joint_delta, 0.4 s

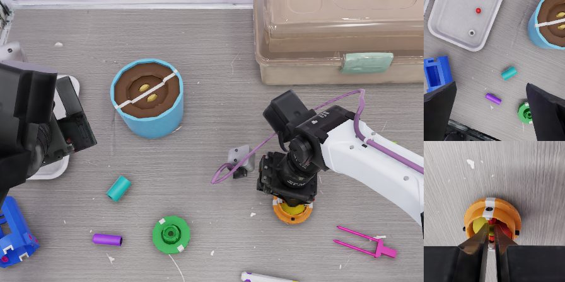R joints 34 108 73 -51 -17 -48, 263 -102 36, -10 29 -95, 98 -11 -14, 8. L joints -17 70 79 -64 -27 -32, 281 284 257, 63 28 -73, 40 -92 -1, 90. Camera 0 8 856, 42 4 -90, 2 -100 -4

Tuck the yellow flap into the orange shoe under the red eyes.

R469579596365434451493
